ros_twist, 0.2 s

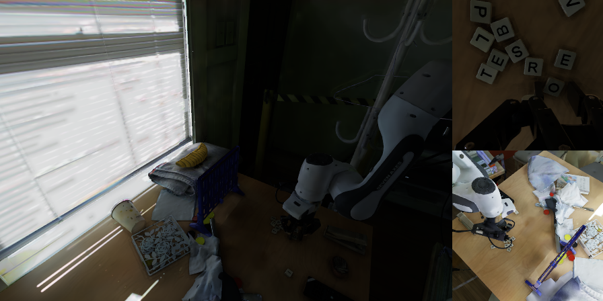R 463 51 13, 0 0 -100, -77 -64 0, 34. Camera 302 610 697, 58 -61 -53, -71 -70 4

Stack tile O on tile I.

twist: {linear: {x: 0.001, y: 0.001, z: -0.002}, angular: {x: 0.00, y: 0.00, z: 0.00}}
gripper: {position: 0.030}
